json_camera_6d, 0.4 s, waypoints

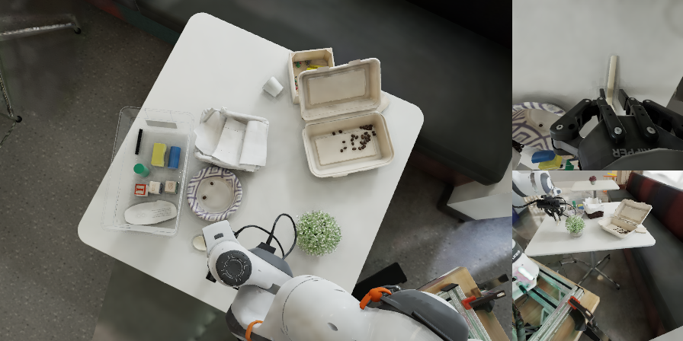R -97 223 1198, -16 10 98, -44 88 -16, 31. Camera 1244, 0 -18 -98
{"arm": {"position": [-0.097, 0.223, 1.198], "rotation": [0.885, 0.456, 0.098, -0.438, 0.884, -0.161], "gripper": 0.031}}

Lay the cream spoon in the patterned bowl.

{"arm": {"position": [-0.104, 0.221, 1.205], "rotation": [0.885, 0.456, 0.098, -0.438, 0.884, -0.162], "gripper": 0.032}}
